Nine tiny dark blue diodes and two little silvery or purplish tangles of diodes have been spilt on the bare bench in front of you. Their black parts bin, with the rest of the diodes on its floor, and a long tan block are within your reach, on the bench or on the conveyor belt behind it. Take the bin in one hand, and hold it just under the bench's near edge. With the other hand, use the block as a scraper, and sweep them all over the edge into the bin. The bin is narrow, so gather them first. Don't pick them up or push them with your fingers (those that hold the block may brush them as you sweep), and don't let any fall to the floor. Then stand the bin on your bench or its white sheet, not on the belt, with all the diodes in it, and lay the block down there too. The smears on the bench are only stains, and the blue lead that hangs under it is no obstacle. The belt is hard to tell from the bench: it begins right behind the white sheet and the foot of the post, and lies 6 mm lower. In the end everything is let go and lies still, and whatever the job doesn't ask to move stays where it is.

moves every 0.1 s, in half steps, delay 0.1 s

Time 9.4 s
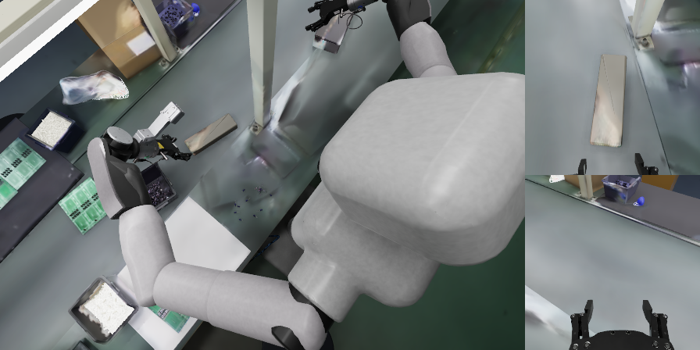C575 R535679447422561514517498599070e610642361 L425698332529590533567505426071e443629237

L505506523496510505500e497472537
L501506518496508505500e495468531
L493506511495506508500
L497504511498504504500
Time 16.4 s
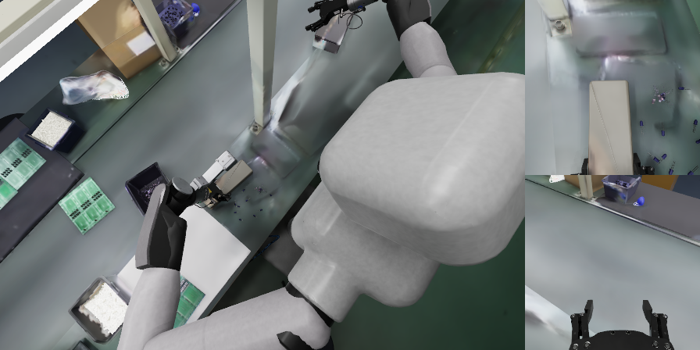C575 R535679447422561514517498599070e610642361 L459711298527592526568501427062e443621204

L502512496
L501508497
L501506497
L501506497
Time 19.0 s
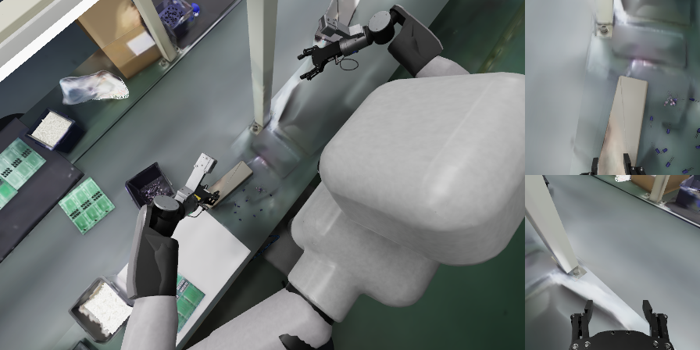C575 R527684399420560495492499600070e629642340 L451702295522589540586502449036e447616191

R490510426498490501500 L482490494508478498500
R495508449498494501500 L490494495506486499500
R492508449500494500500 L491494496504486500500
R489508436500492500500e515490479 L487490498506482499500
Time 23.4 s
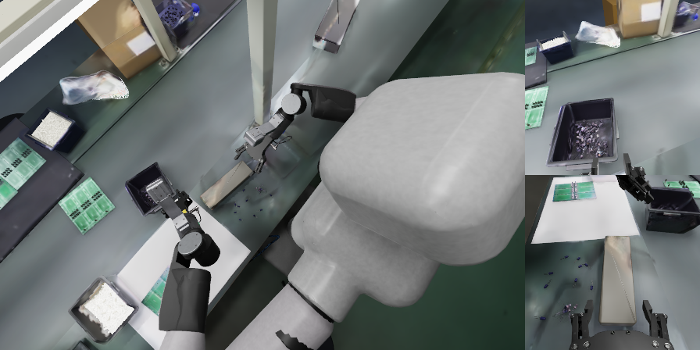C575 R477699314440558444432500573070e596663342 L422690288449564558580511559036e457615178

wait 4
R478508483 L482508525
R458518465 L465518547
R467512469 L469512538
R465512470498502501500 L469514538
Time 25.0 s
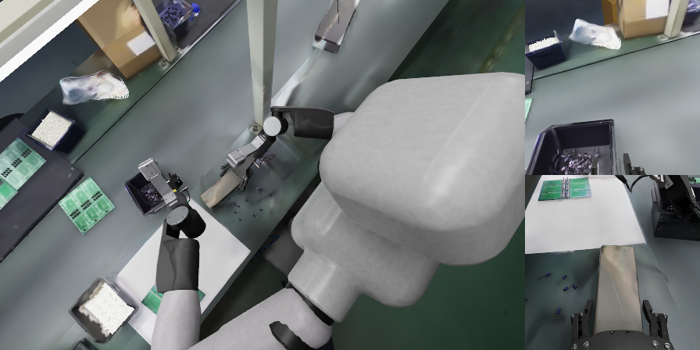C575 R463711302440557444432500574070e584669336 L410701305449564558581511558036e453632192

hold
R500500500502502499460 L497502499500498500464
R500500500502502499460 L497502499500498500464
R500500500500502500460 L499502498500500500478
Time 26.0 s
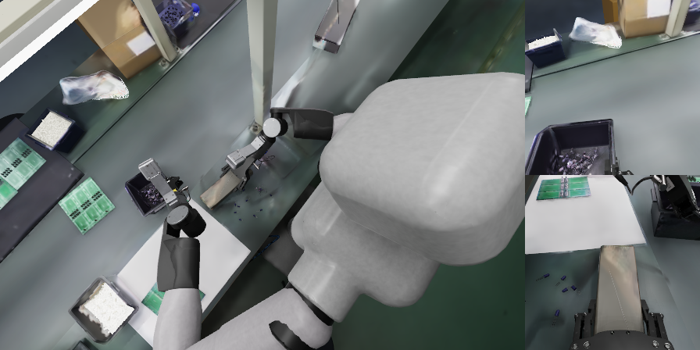C575 R463711302439558445433500574062e584669335 L410702305449564558580510559002e454633192

L499470503
L499476505
L498480504
L499480503
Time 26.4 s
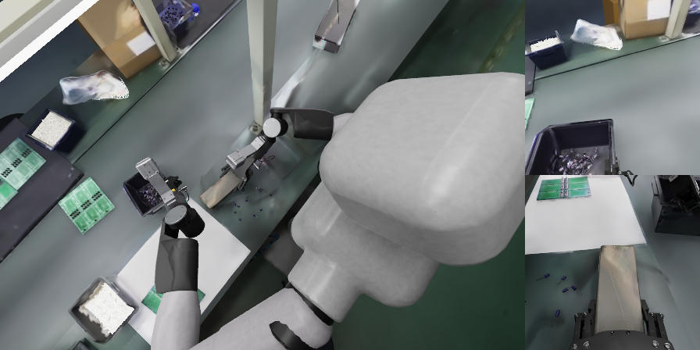C575 R463711302439557445433500574062e584669335 L410699304450564558580510559002e453631191

L498478504
L499480505
L500482504
L500480504
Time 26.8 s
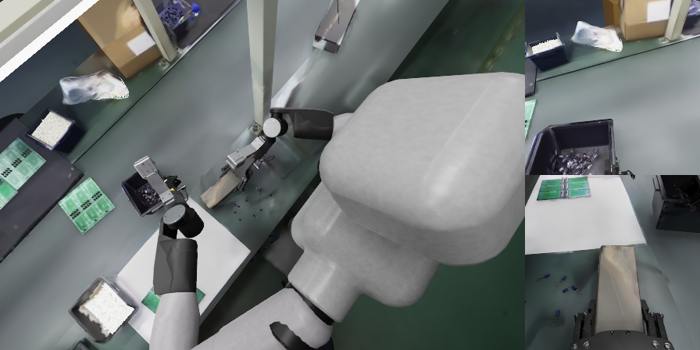C575 R463711302439557445433500574062e584669335 L410696304449564557580510559002e453630191

L499480503
L498486504
L498490504
L500492504
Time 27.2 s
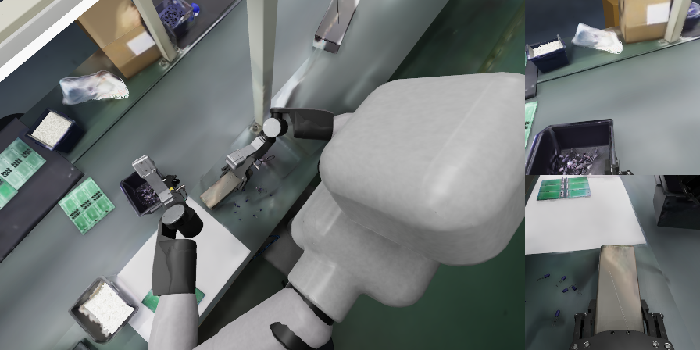C575 R463711302439557445433500574062e584669335 L410694304449564558580510559002e453630190

L500494504
L500494504
L499494503
L499494503
L501496502
hold
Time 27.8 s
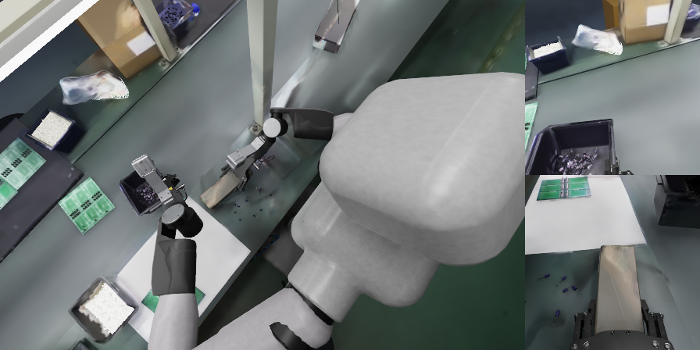C575 R463711302439557445433500574062e584669335 L410694305449564558580510559002e453630190

hold
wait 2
R507502496 L516500476500506500499
R514504489500498500490 L533498450500512500499
R519506486 L539504434497516499499
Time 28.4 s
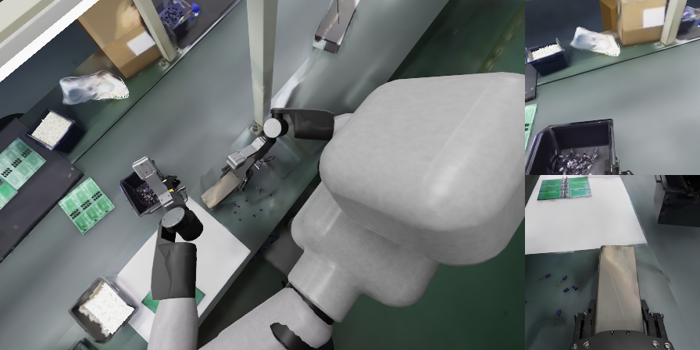C575 R464711301439557445433500574062e584669335 L412692302451563560582510556002e454627187

R514504489 L527506456497510499499
R518504487499494498490 L527506456498510501499
R524504481499492498490 L538502447500514500499
R527504479500492500490 L543506432497514499499
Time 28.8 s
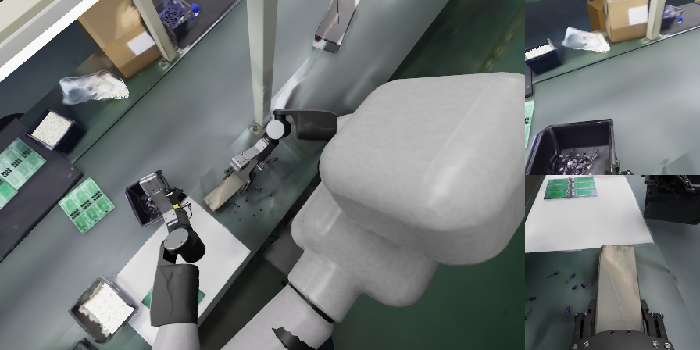C575 R467711300440557444431500573062e587669335 L418692293457563565587510548002e457617178

R520504483 L527506456497510499499
R519504486499494498490 L529506455497510499499
R524504481499492498490 L535502446500514500499
R529504478500492500490 L543506432496516498499
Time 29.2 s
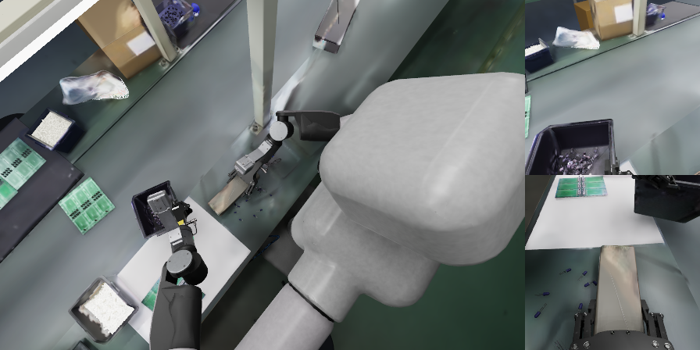C575 R470711297442557442429500570062e589668335 L425692283462562568591511540002e461606172

R520504483 L526508454496508498499
R521504485499494498490 L527506456497508499499
R525504480499494498490 L541502447500516500499
R529504478500492500490 L544506434497516499499
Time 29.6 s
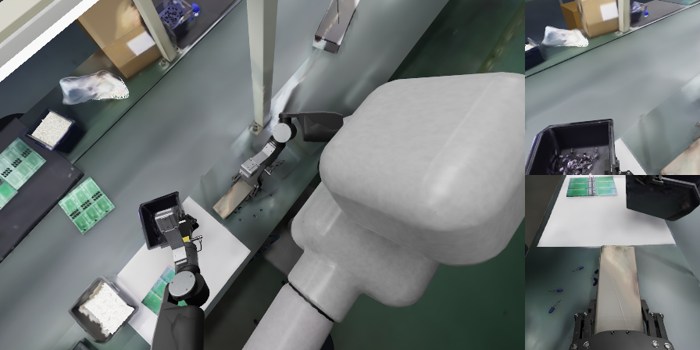C575 R474711294445557439426500567062e591668335 L431691273469563572594511531002e464595169

R518504484 L527508456497508499499
R519504486 L532506460497510499499e501460509
R525504480501496497490 L545502451499516498499e500450512
R529504475501494497490 L553508437496518498499
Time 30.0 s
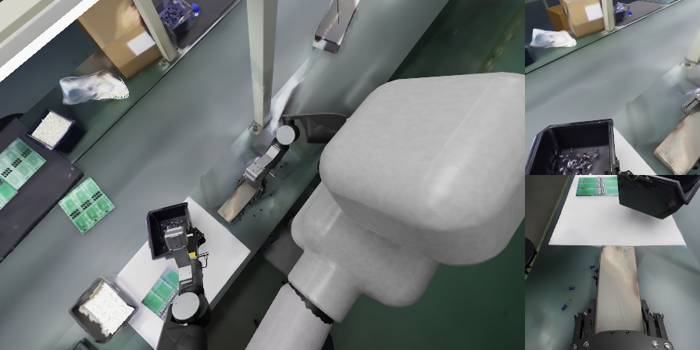C575 R478711291446557438424499565062e594667335 L438691264476562574597511522002e466586169

R529504478 L554510442496518498499
R529504478 L554510442496518498499
R529504478499496498490 L553508444497518499499
R524488493 L557508447497518499499
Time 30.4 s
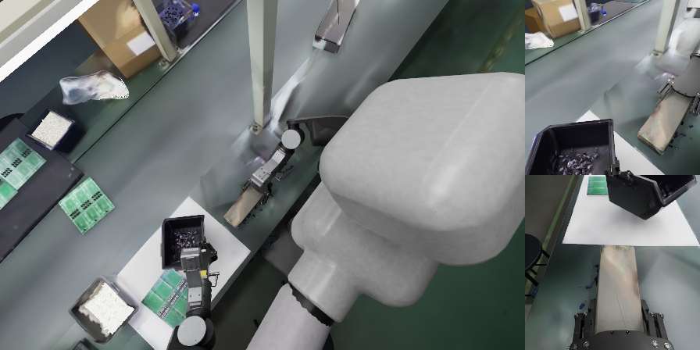C575 R483711287448558437423499564062e597666335 L450691254487563577599511508002e467578171

R515474510 L559508450497518499499
R508466516 L556508454497518499499
R527478528502502499490 L557508456497518499499
R547492539 L560506456497518499499
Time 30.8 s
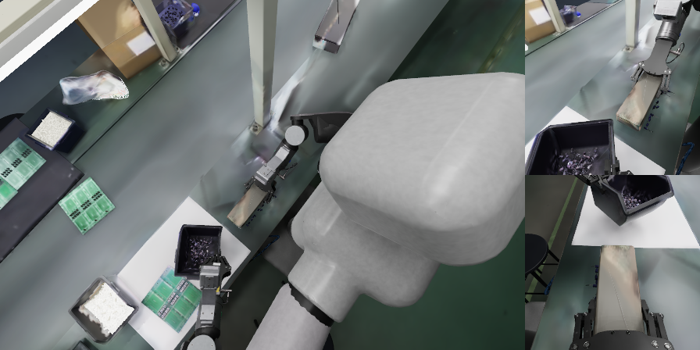C575 R486706289449558436422500563062e601664337 L462692246498563578599512493002e468575172

R556502538502500496490 L559506459499518498499
R556500538504498495490 L559506459499518498499
R556496538 L561506458497518499499
R554498539503500498490 L559506459496518498499e489496509
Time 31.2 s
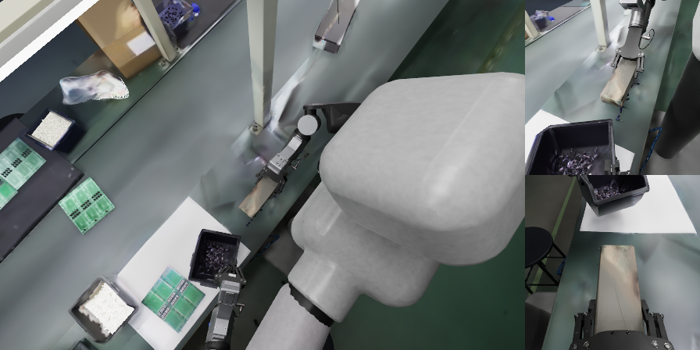C575 R497705297450560437422500563062e610658340 L474692239509563577597512479002e467573173

R556502538 L558506460498518497499e489500509
R557500540503500498490 L562506460499520498499
R554502539 L560506461497518499499
R556500538502500496490 L562504463499518498499
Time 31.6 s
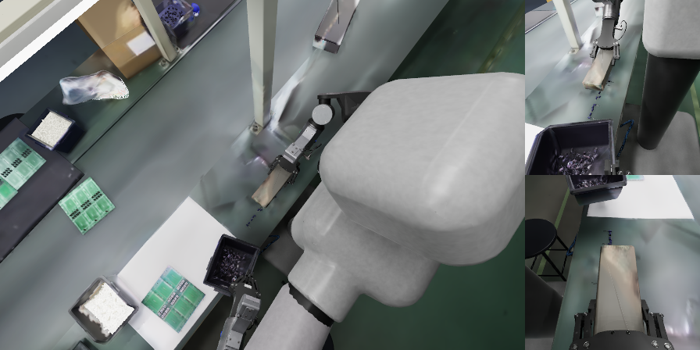C575 R508705305450562439422500563062e620649344 L487693231521564574593512464002e466573174

R557500540504500495490 L565504461499520498499
R556500538 L560504461499518498499
R556500538503500498490 L559504462497518499499
R560502541504500495490 L562506460497518499499
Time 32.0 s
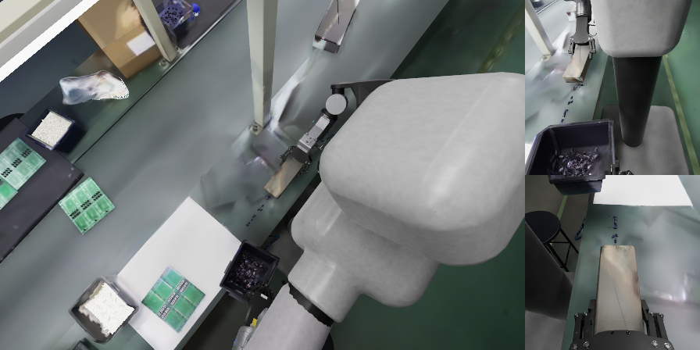C575 R518704314451564440422499563062e627639346 L499693224531564571586512451002e466574174

R558500537 L562504463499518498499e487512506
R533510520 L558524472498516497499e483534499
R513522506e500494507 L556544480498514497499
R502518499e496502505 L545540489499510498499
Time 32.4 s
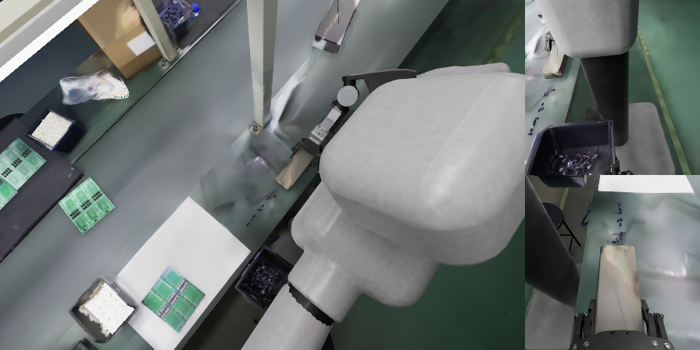C575 R527705319453566441422500563062e632631348 L511697218540564566579511440002e464579173

R493508492 L528548500
R485504483 L519562507
R482502483 L516560511
R481500481 L516562514
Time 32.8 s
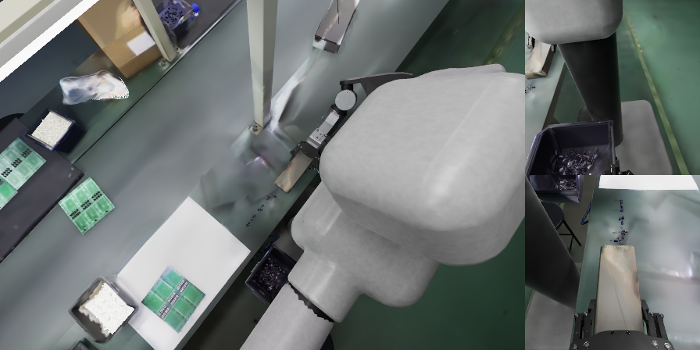C575 R526707317453566441422500563062e630633348 L516707219542564564578511438002e463591171

R480502482 L516568514
R481502481 L513562513
R481500481 L513562513
R480498479 L514566515
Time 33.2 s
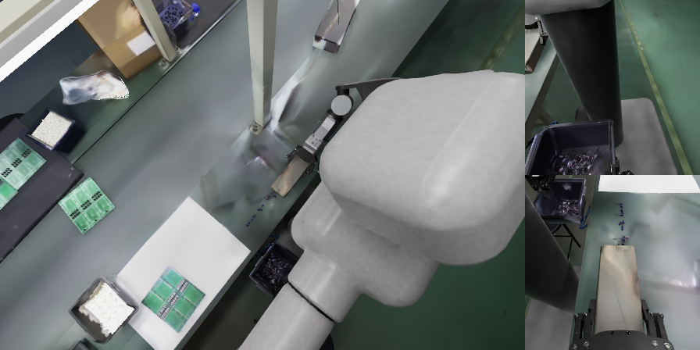C575 R523708314453566441422500563062e629636347 L519720222542564564578511438002e464604169

R481498481 L514560515
R478498479 L502540534
R476498475 L492526552
R473496472 L484510566
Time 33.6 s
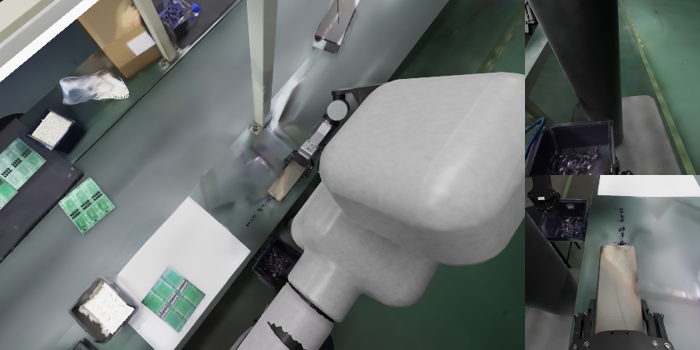C575 R519708309453566441422500563062e627640346 L520731227543565563578510438002e465615170

R473496472 L485498568
R472496470 L483494569
R472496470 L483496569
R472496470 L490496541e508510498
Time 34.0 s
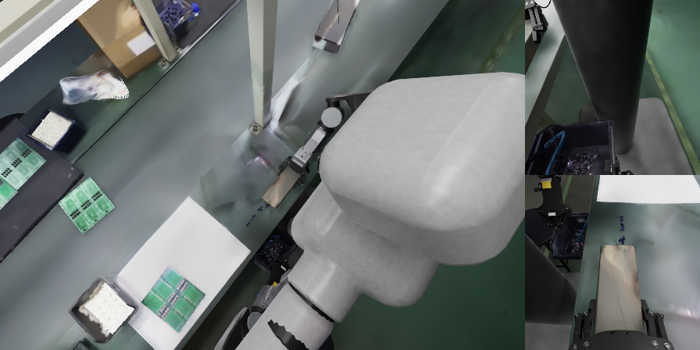C575 R515708304453566441422500563062e624645344 L516732240542565563578510438002e465617171

R473498472 L499496514e509504495
R472496470 L509500495
R472496470 L507500496
R474496469 L506500499
